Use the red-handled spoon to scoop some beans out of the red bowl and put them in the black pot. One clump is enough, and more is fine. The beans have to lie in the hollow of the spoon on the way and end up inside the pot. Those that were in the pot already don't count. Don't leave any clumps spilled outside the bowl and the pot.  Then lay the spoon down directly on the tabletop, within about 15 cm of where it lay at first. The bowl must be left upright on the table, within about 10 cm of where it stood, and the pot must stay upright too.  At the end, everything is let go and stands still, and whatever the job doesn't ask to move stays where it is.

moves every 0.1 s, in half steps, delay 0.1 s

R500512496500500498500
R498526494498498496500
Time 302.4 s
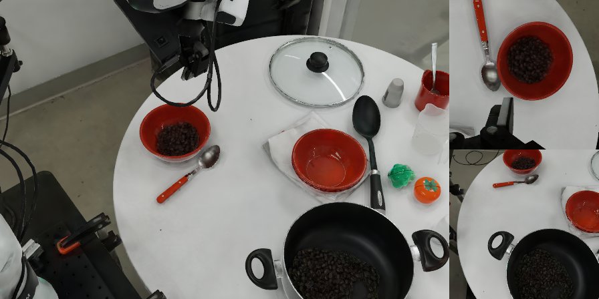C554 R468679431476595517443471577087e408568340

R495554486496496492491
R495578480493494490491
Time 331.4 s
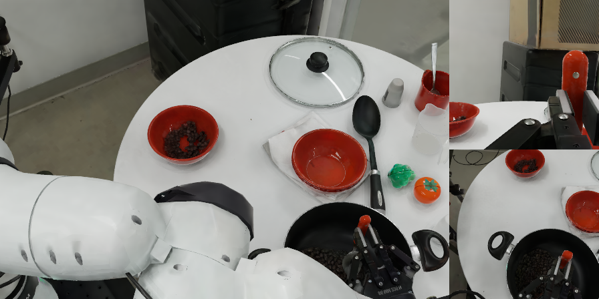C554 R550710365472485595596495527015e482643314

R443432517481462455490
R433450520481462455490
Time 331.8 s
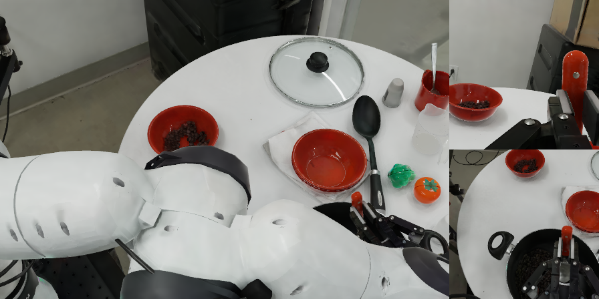C554 R545699369454499589587479545015e482632320

R401510529486464457490
R400522532486466457490
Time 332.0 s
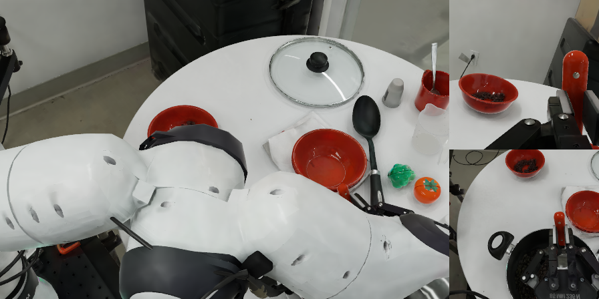C554 R540698372446507584580473553015e482627324

R398526532484466457490
R396528532483466455490
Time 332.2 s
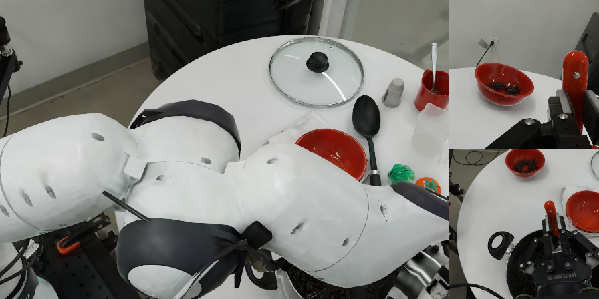C554 R534700375440514579572467561015e480622328

R393526530483466455490
R393522528485464453490
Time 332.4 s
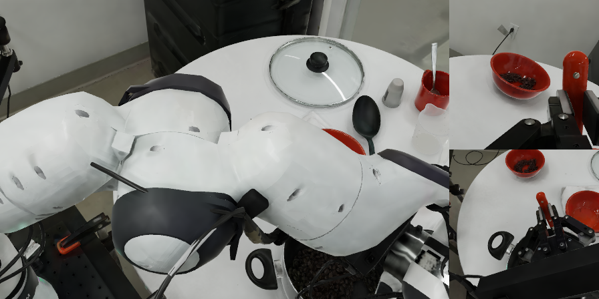C554 R527703380435525571561462569015e478614334

R393524524485464453490
R393528522485464453490
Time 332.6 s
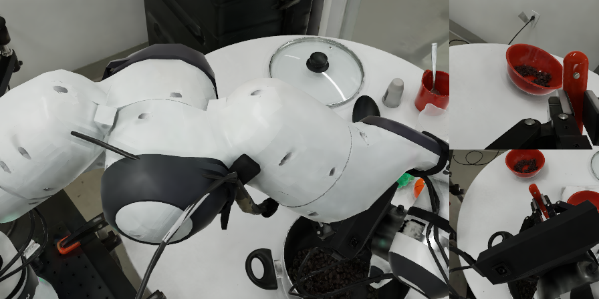C554 R522704383432532566554460574015e475610337

R395536520485462453490
R397542518487462453490
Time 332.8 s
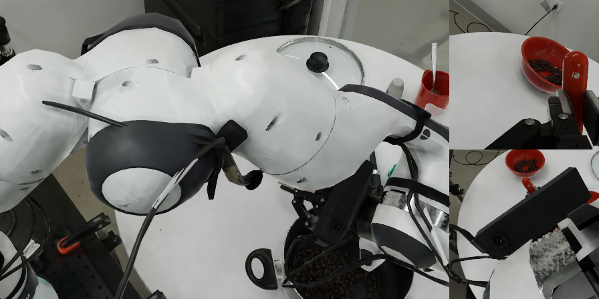C554 R516706387431541559543458580015e471603342

R399546516487460455490
R403548513487460455490
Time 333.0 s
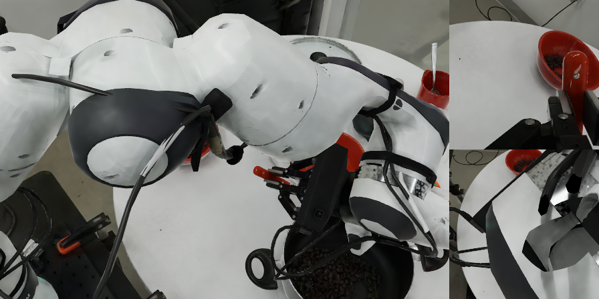C554 R510710390430549552532457584015e467598346

R405548513487460453490
R407546515487458453490
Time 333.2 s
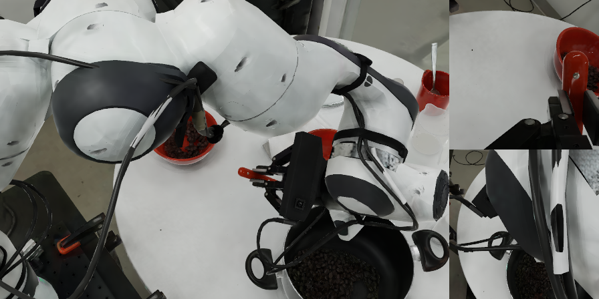C554 R504714393431558544521457588015e463594349

R409544515487458453490
R411540515489458453490
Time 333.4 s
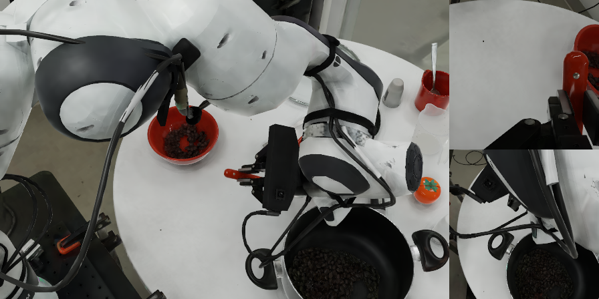C554 R497719397435568534506460591015e457590353

R413538515489456453490
R413536513489456455490
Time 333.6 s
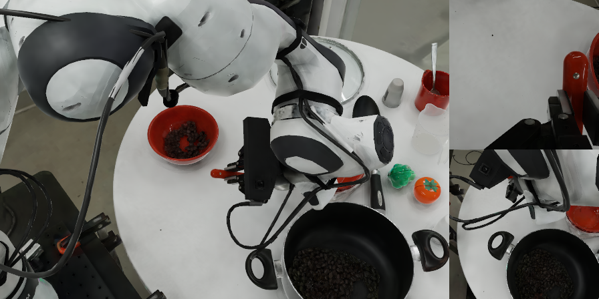C554 R492722399438573528497462592015e454587355

R417536513489456455490
R421538512489456455490
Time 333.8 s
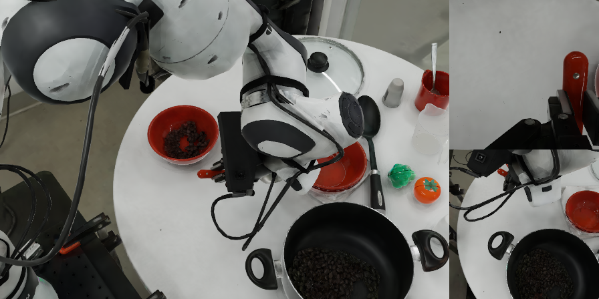C554 R484727403445581519483467593015e448584358

R432546510489456455490
R442554507487456455490
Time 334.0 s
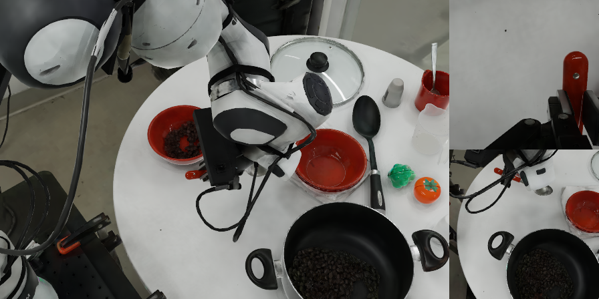C554 R480730404450585513474470592015e445583360

R452562505487456455490
R460570504487458455490
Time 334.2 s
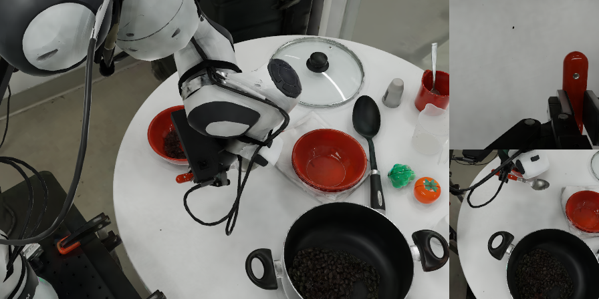C554 R475735406458590506462477590015e442582362

R468578506488460459490
R472586508490462461490
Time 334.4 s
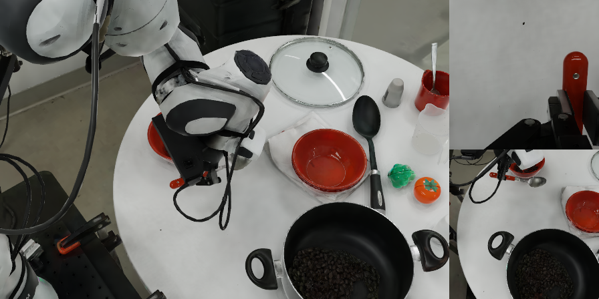C554 R471741407470595498450486585015e440583367

R484570505492470472490
R496570500495476478490
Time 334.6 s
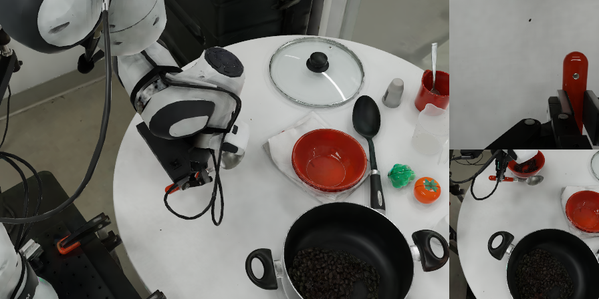C554 R468747408477597493443493582015e439585371

R508564496497482484490
R514560495497484486490
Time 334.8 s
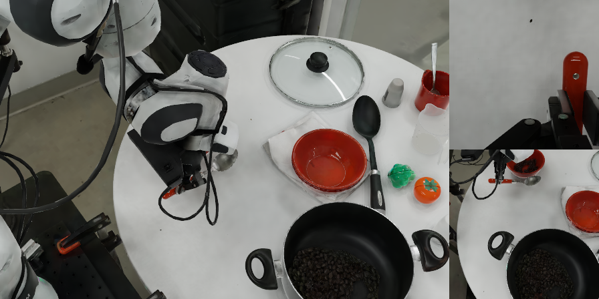C554 R467750408480598492441495581015e440587374

R512556497497484488490
R512544501499486490490
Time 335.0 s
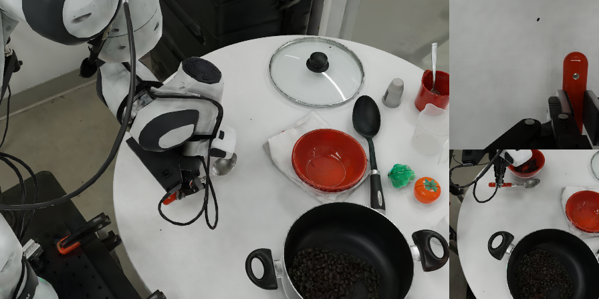C554 R467755407483598491440497580015e441589377

R512536507500488492490
R514530507500490494490
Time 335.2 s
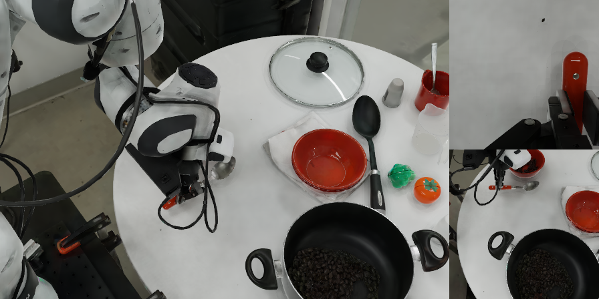C554 R467758407484598490438498579015e442592379

R516528507500490494490
R516526507502490494490
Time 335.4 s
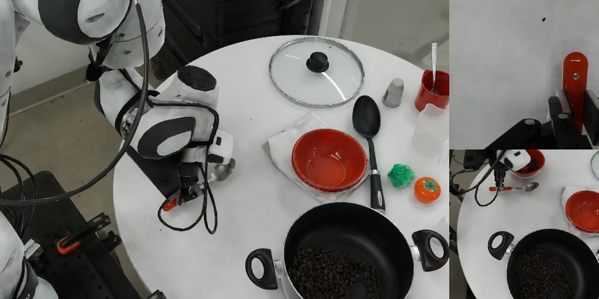C554 R467760407484598489438499579015e443593380

R514526505502490494490
R512526505502490494490
